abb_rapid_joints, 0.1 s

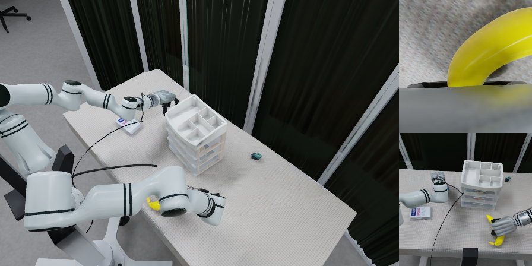R joints 57 -87 -17 -44 -148 77 -20, 325 -156 20, 31 0 -95, -56 81 -18, 33, tips -17 93 117, -34 122 142, -33 83 87, -45 85 69, -60 79 59. L joints -63 -112 -60 -54 3 58 90, 575 178 60, 9 -19 -98, 95 30 3, 57, tips -10 88 127, 6 134 149, 14 81 85, 30 85 76, 47 83 69. Camera 79 -583 967, 43 48 -76, 75 -67 0
T_ROB_R: MoveAbsJ [57.1,-86.9,-16.6,-43.6,-148.2,76.9,-19.6], vmax, fine, tool0;
T_ROB_R: g_MoveTo 32.9;
T_ROB_R: Set_thumb [-16.5,93.4,117.3];
T_ROB_R: Set_index [-34.0,121.8,141.6];
T_ROB_R: Set_middle [-32.9,82.6,87.4];
T_ROB_R: Set_ring [-44.8,84.7,69.1];
T_ROB_R: Set_little [-60.2,79.4,59.2];
T_ROB_L: MoveAbsJ [-63.4,-111.7,-59.6,-53.8,3.4,58.0,89.9], vmax, fine, tool0;
T_ROB_L: g_MoveTo 57.1;
T_ROB_L: Set_thumb [-10.1,87.7,127.5];
T_ROB_L: Set_index [5.8,134.3,148.9];
T_ROB_L: Set_middle [13.8,81.1,85.0];
T_ROB_L: Set_ring [30.0,85.5,75.9];
T_ROB_L: Set_little [46.7,83.3,69.4];

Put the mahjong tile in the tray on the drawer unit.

T_ROB_R: MoveAbsJ [57.3,-86.8,-16.7,-43.6,-148.2,76.8,-19.4], vmax, fine, tool0;
T_ROB_R: g_MoveTo 0.0;
T_ROB_R: Set_thumb [-16.7,93.1,117.9];
T_ROB_L: MoveAbsJ [-66.0,-112.2,-60.2,-49.5,0.2,56.7,87.2], vmax, fine, tool0;
T_ROB_L: g_MoveTo 63.7;
T_ROB_L: Set_thumb [-10.1,88.0,127.1];
T_ROB_L: Set_index [5.8,134.1,148.9];
